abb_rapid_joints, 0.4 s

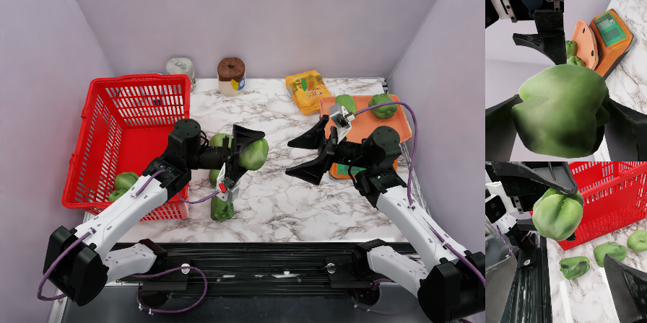R joints 15 58 39 27 -64 24, 221 -80 317, 19 98 6, 94 -16 -31, 101. L joints -34 66 49 5 55 84, 236 8 311, 1 -99 -13, -27 12 -95, 84. Camera -159 45 959, 49 0 -87, 0 -100 0
T_ROB_R: MoveAbsJ [14.6,58.2,39.2,26.5,-64.2,24.0], vmax, fine, tool0;
T_ROB_R: g_MoveTo 101.4;
T_ROB_L: MoveAbsJ [-33.7,66.0,49.0,4.8,54.6,84.2], vmax, fine, tool0;
T_ROB_L: g_MoveTo 83.5;

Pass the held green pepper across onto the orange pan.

T_ROB_R: MoveAbsJ [20.9,66.8,44.5,32.8,-60.6,29.1], vmax, fine, tool0;
T_ROB_R: g_MoveTo 101.8;
T_ROB_L: g_MoveTo 42.8;
